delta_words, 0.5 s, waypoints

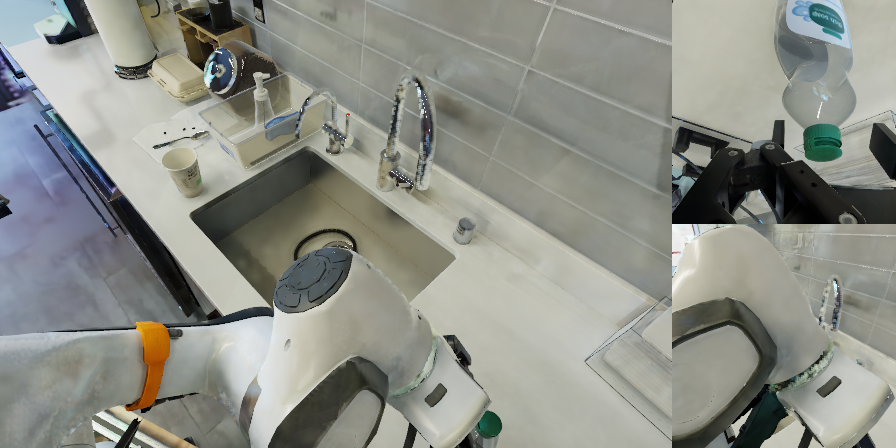R 175 541 122, 56 82 -12, 20 1 98, 66. Camera 762, 0 77 63, 100 0 0

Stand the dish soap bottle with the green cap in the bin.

R right 18 down 5 near 4 cw 1 tipright 1 open 1
